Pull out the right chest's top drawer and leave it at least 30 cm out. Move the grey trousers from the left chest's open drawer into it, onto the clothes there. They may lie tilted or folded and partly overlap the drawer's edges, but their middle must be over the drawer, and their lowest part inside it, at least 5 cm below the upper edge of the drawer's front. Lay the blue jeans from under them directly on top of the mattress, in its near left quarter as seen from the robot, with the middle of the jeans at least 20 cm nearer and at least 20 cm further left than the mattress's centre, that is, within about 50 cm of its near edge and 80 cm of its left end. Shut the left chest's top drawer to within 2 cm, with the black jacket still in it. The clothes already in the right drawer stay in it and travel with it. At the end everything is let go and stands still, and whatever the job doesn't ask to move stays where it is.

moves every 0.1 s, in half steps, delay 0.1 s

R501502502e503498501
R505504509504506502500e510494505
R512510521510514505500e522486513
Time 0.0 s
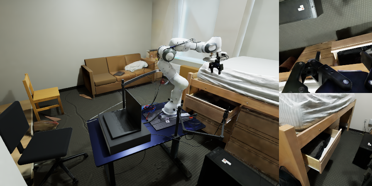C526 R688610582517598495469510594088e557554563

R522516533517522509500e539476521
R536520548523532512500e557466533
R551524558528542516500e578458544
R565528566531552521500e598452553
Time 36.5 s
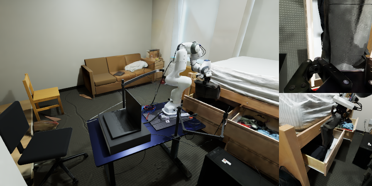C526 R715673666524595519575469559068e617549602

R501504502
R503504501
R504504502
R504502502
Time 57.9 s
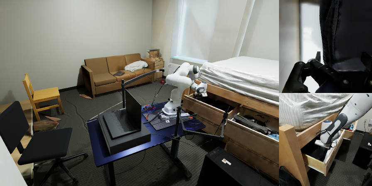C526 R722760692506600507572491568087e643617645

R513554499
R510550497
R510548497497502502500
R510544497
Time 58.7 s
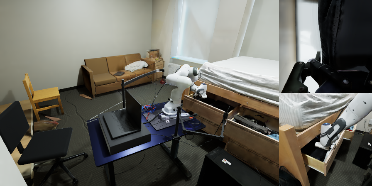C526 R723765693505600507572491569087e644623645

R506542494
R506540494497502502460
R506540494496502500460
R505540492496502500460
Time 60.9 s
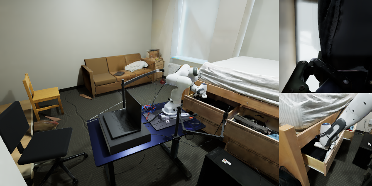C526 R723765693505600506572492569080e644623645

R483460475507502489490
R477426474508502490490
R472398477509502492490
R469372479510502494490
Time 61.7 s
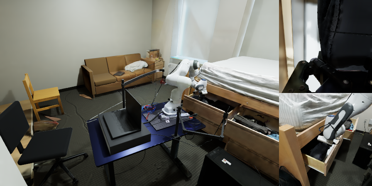C526 R720743689512599512572483568080e640599642

R468340466506504491490
R470332458508504490490
R472326454507506489490
R474320450509508488490
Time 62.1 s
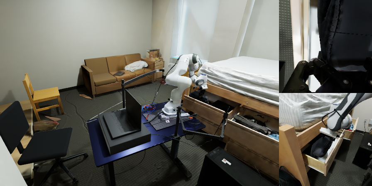C526 R716720684515598514573480566080e632580636

R480364463508506490490
R480362463508506490490
R485354464507506489490
R489334462508508486490
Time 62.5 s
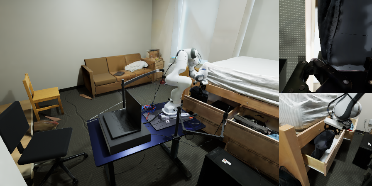C526 R713702678518597516573476564080e623565626

R488316468512508486490
R486354481513506490490
R484354482514506492490
R488346479515506491490
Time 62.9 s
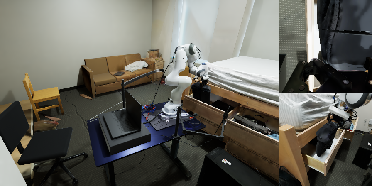C526 R711683673524596517573471562080e615554613

R489326481516506488490
R487356498518504491490
R485348498521502492490
R487338494520502490490
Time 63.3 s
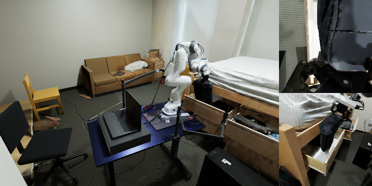C526 R710666668527594518573467560080e612547595

R496364500517502490490
R502390508518504491490
R509422511515504493490
R514444515511502491490
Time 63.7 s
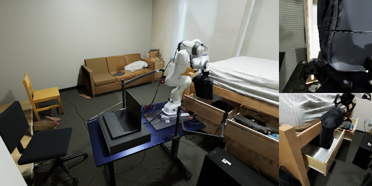C526 R707655666528594522573465558080e612545580

R519452519508502490490
R521454520507502489490
R523456519507502489490
R523462514506502491490
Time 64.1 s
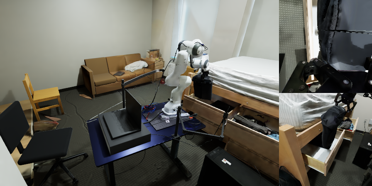C526 R707653667529593523573462557080e612545577

R518474510504502495490
R512488504
R505500501
R500506500
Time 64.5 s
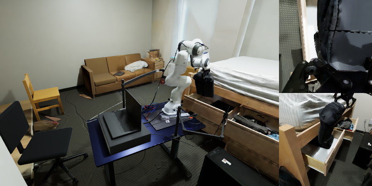C526 R709648668532591525572459556080e612545576

R498508501
R498508501
R500508500
R500508500
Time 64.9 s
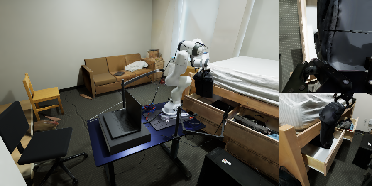C526 R709648668532591525572459556080e612545576

R500506500
R500504500
hold
hold
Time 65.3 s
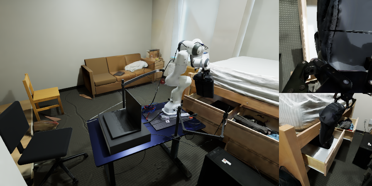C526 R709649668532592524572460556080e612545577

hold
hold
hold
hold
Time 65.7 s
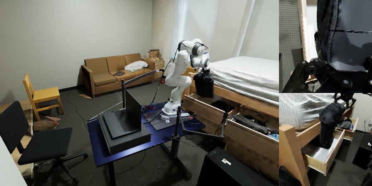C526 R709649668532592524572460556080e612545577

hold
hold
hold
hold
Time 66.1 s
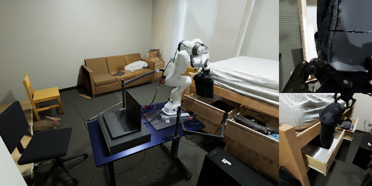C526 R709649668532592525572460556080e612545577

hold
hold
hold
hold
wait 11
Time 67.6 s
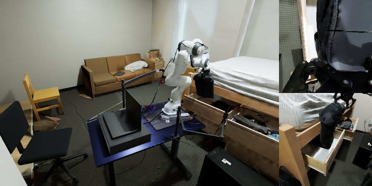C526 R709649668532592525573460556080e612545577

hold
hold
hold
hold
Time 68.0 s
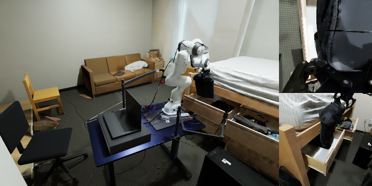C526 R709649668532592525573460556080e612545577

hold
hold
hold
R505452497506500491490
R512402493511502484490
